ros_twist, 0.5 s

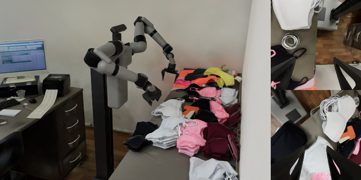R 332 -132 183, 0 51 -86, 56 71 42, 50. L 301 359 171, -12 -20 -97, -99 -8 14, 89. Base. Camera 803 -1668 849, -34 88 -34, 93 36 0

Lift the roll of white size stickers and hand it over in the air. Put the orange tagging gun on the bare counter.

right_twist: {linear: {x: 0.000, y: 0.000, z: 0.000}, angular: {x: 0.00, y: 0.00, z: 0.00}}
right_gripper: {position: 0.050}
left_twist: {linear: {x: 0.000, y: 0.000, z: 0.000}, angular: {x: 0.00, y: 0.00, z: 0.00}}
left_gripper: {position: 0.089}
cmd_vel: {linear: {x: 0.048, y: 0.012}, angular: {z: -0.010}}
